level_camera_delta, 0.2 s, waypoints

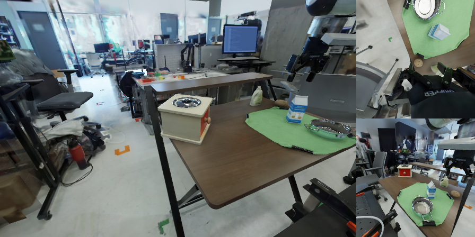R 501 152 604, -6 99 9, -100 -5 -8, 84. Camera 288, -1 46 89, 100 3 0

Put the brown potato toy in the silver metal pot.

R495526551500536498501
